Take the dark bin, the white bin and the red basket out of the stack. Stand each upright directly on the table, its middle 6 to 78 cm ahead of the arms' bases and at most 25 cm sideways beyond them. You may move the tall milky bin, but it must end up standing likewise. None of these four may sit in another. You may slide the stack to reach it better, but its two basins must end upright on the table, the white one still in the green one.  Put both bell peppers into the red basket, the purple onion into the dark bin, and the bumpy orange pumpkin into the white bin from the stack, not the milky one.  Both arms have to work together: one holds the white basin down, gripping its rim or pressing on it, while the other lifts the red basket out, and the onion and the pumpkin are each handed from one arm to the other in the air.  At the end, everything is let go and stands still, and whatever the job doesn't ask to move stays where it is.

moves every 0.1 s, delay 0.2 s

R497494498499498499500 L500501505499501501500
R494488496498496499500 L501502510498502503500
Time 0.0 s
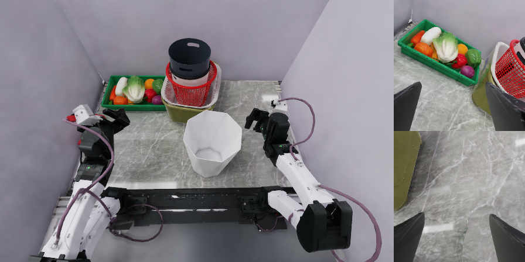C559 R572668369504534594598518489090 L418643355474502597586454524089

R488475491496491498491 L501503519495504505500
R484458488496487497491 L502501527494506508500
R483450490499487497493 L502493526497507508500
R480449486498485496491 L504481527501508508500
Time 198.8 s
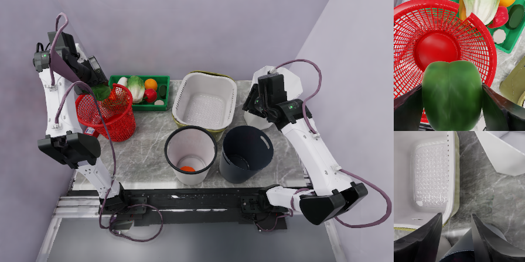C559 R555641365503563578593526476041 L400638384488581558589482543071

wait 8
L500510499497501500490
L501518498495503499490
L501533498493504499490
L501541498493505499490
L501537499496506499490
L501531500500505500490
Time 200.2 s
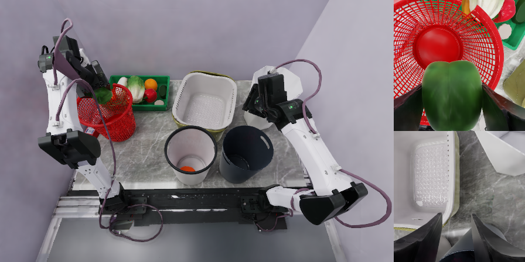C559 R555641365503563578593526476041 L400648383490586550589485543071

L500527503505504501490
L500528503506503501490
L499530506507502501490
L498532509507502501490
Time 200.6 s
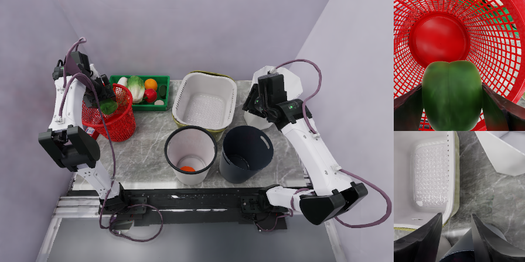C559 R555641365503563578593526476041 L401662381493589545590487541071

L497535510507502501490
L497522509507502501490
L497521509507502501490
L497522510507501501490
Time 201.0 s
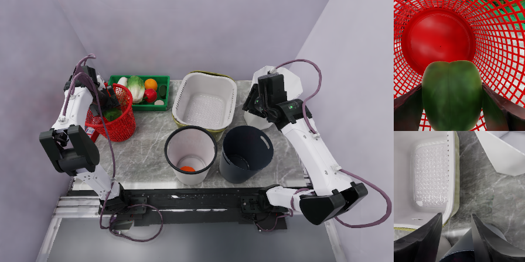C559 R555641365503563578593526476041 L401675381493589545590487541071

L498531507506501501490
L499536505505501500490
L498532507505501500490
L498527509505501500490
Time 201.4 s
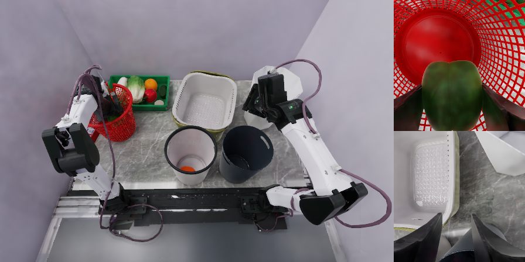C559 R555641365503563578593526476041 L401687381493588546590486540071

L497522510505501500490
L498522508503501500490
L499523505
L499522503
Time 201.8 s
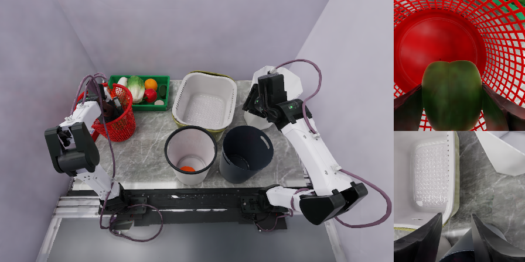C559 R555641365503563578593526476041 L401693382492586550591485540071

L499520502
L500518501
L500518500
L500518499
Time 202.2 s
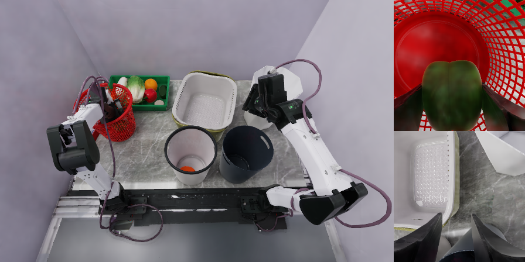C559 R555641365503563578593526476041 L401697383491586551591485540071

L500518499
L500515499
L500512499
L500510499
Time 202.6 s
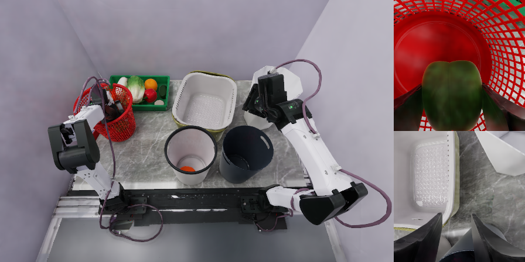C559 R555641365503563578593526476041 L401699383491585551591485540071

L500509498
L500510498
L501510497
L501509497
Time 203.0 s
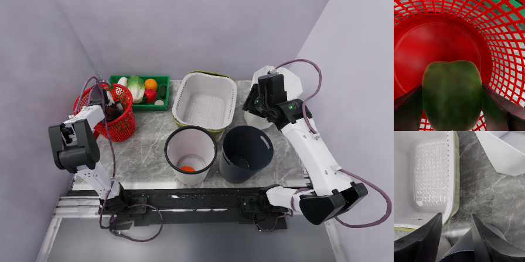C559 R555641365503563578593526476041 L401700384491585552591485540071

L501506497
L501502499
hold
hold
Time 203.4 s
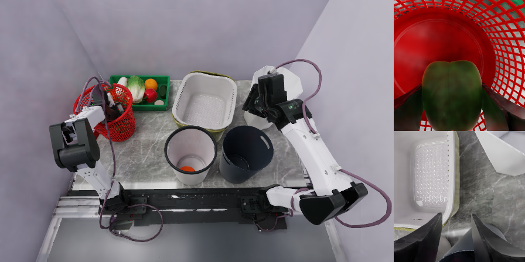C559 R555641365503563578593526476041 L401702383492586550591485539071

hold
L500499500500500500514
L500500500500500500513
L500500500500500500512
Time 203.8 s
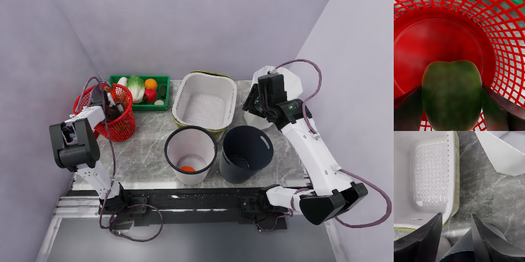C559 R555641365503563578593526476041 L401702383493586550591485539071

hold
hold
hold
hold
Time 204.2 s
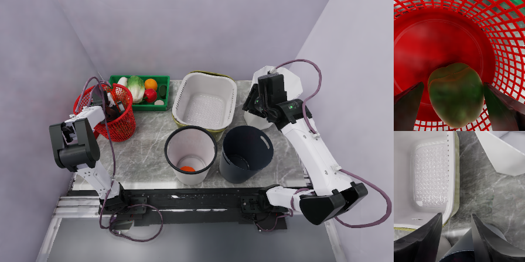C559 R555641365503563578593526476041 L401702383493586550591485539083

L500491500
L500483500
L500462500
L500440500
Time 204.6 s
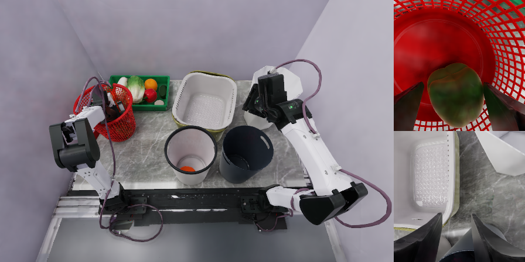C559 R555641365503563578593526476041 L401702383493586550591485539083

L499418502
L500430499
L502428493
L503430487
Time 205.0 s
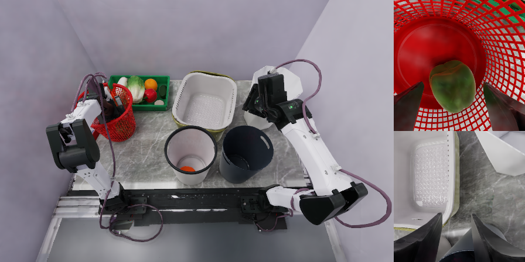C559 R555641365503563578593526476041 L400687386492585552591485539083

L504421488
L503416489
L505423486496500499500
L508445483493503500500
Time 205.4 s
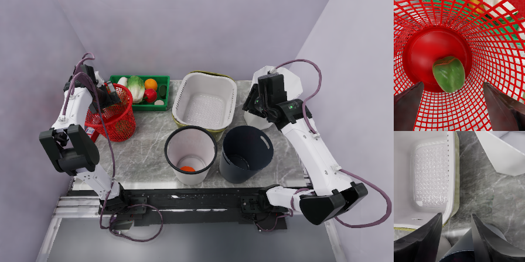C559 R555641365503563578593526476041 L399663387491583556591484538083

L510464484491506500500
L515485485490512504500
L518492490491517507500
L525496496494523510500
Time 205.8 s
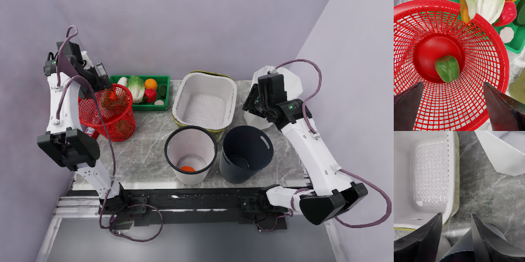C559 R555641365503563578593526476041 L399647387491582557592485536083

L529495503497526512500
L531494509499527513500
L532492513500527514500
L535493518501526514500
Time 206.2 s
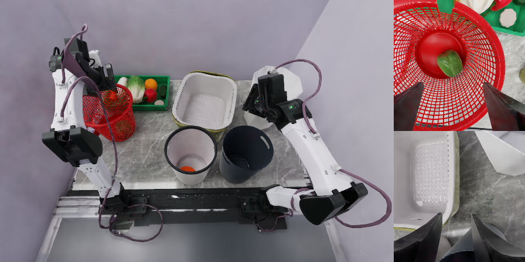C559 R555641365503563578593526476041 L406647387496584554599495514083

L536495520501526515500
L536499522501525515505
L535501525502524515505
L524500519502517512500
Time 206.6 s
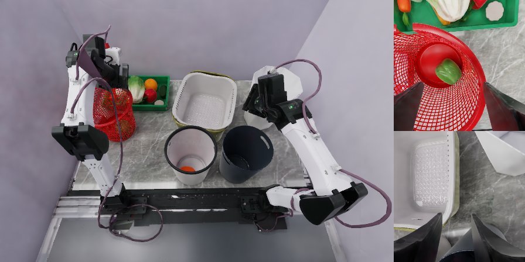C559 R555641365503563578593526476041 L418648395502583555599506487084

L521503521503516512500
L520504526504516512500
L519502527506515511500
L522508533507516511500
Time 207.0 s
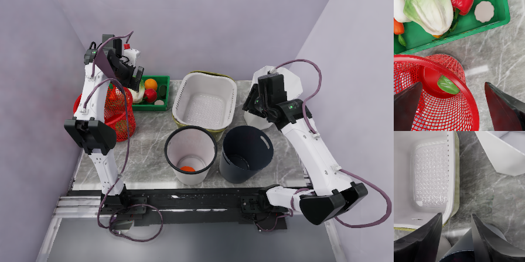C559 R555641365503563578593526476041 L425652400504584554594514470087

L521513533506516511500
L519514536507516511500
L517520537507516510500
L516520538507516510500
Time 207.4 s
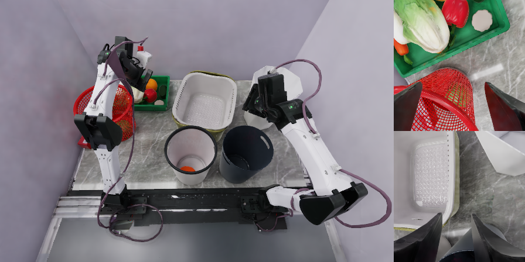C559 R555641365503563578593526476041 L432659409506584554586523454087

L515519538508515510500
L513513530507512508500
L513514529507512507500
L512510527507511506500
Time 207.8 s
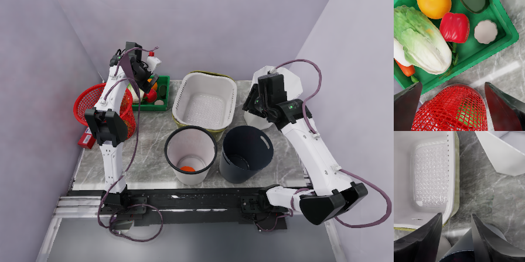C559 R555641365503563578593526476041 L435670418508583555576530443087

L512509527507510506500
L512512524506509506500
L512509521506508505500
L512501518506507504500
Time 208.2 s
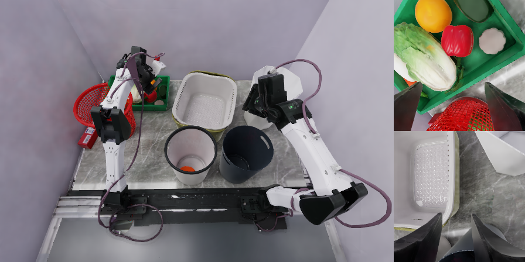C559 R555641365503563578593526476041 L435675423508583556570535438087

L511497515506506503500
L510499513505505502500
L510500512504504502500
L511498512504504501500
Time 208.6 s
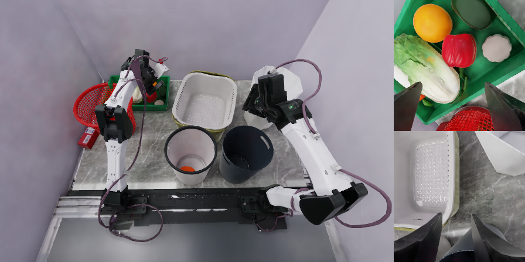C559 R555641365503563578593526476041 L436680427509582557565539434087

L511498511504504501500
L511497511504504501500
L511493509505504501500
L511491508505503500500
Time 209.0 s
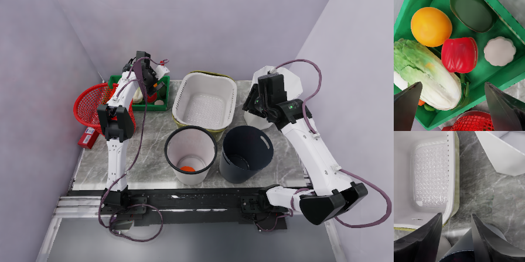C559 R555641365503563578593526476041 L437683429509582557562540433087

L511489507505502500500
L511491505503502500500
L511492503503502500500
L510492503503502499500
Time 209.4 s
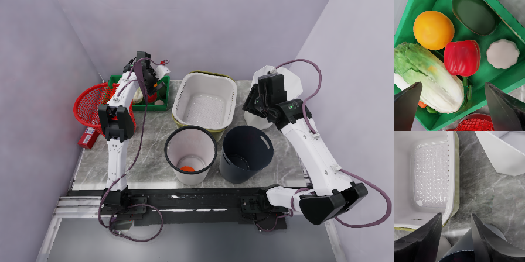C559 R555641365503563578593526476041 L437683430509581558561542433087

L509492502
L506493502
L502494501
L500494501
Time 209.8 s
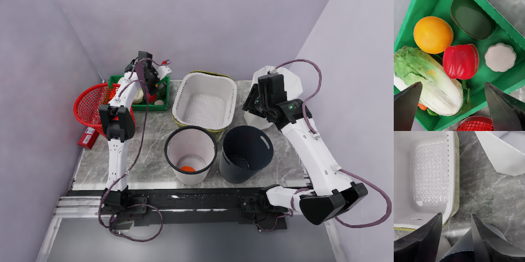C559 R555641365503563578593526476041 L439683431510580559560542432087

L500494501
L500495500
L499495500
L499495500
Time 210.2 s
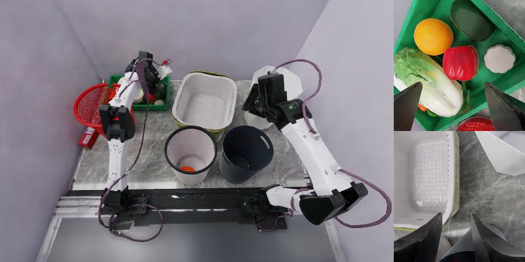C559 R555641365503563578593526476041 L440682431511580559560542432087

L499495500
L499495500
L499495500
L499495500
L499495500
L499495500
L499496500
L499497500
L499498499
L499498499
hold
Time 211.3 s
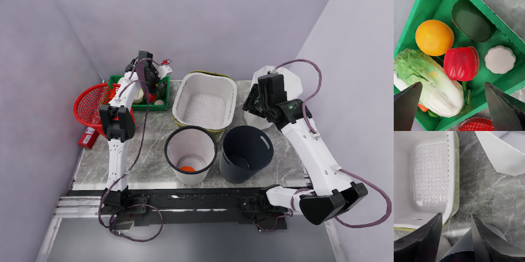C559 R555641365503563578593526476041 L440682431511579560560543432087

hold
L499506502
L500512504
L500526510499500500500
L500539515498501500500
L500541513497501501500
L499550514496501501500
L496555512494501501500
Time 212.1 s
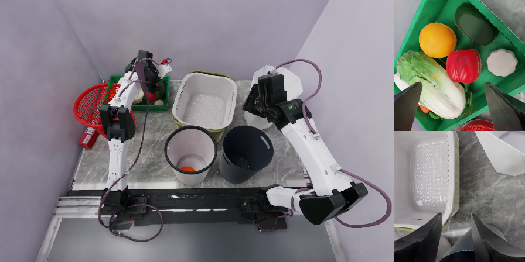C559 R555641365503563578593526476041 L440682434511578562560544433087

L495552513495501501500
L493548513496501501500
L492545510496500501500
L493540508496501501500
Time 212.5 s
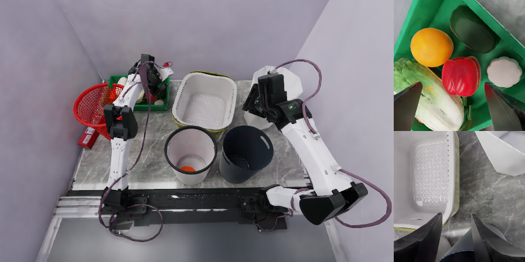C559 R555641365503563578593526476041 L440690436512579560560543432087

L494537508497501501500
L495536507497501501500
L495535505497500501500
L495536505496500501500
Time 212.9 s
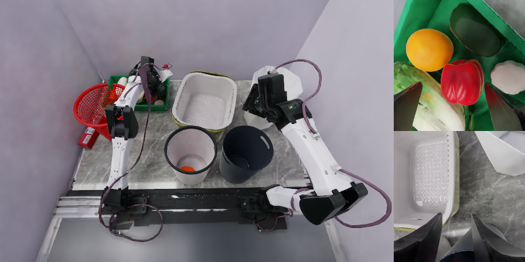C559 R555641365503563578593526476041 L439693438512579560560543432087

L495538505496500501500
L494540504495500501500
L494539501495500501500
L495534501496501501500
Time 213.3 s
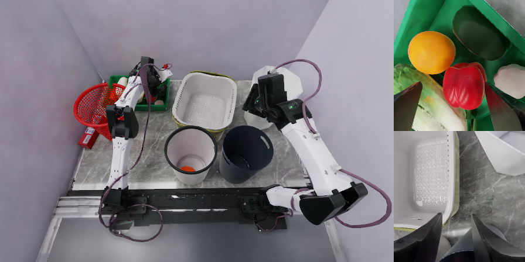C559 R555641365503563578593526476041 L439695439511579560560543432087

L496531501496501501500
L497532500495501501500
L497532498495500501500
L497532498495500501500
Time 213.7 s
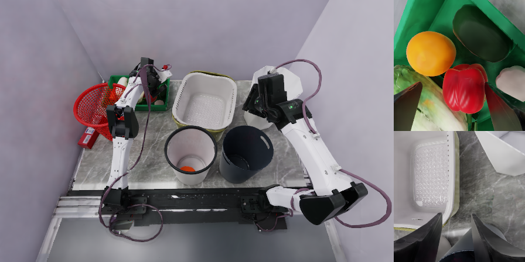C559 R555641365503563578593526476041 L438695440512578561560544432087

L497530498495500501500
L497526497495500501500
L498519497496500501500
L499508498
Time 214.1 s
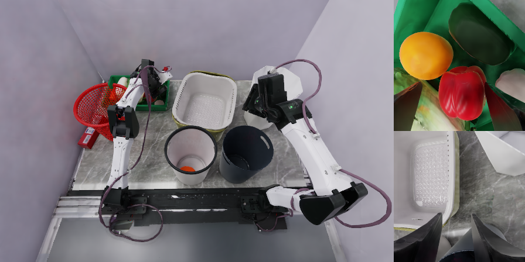C559 R555641365503563578593526476041 L438700440511580559559542432087

L500498499
L501495499
L501495499
L501495499
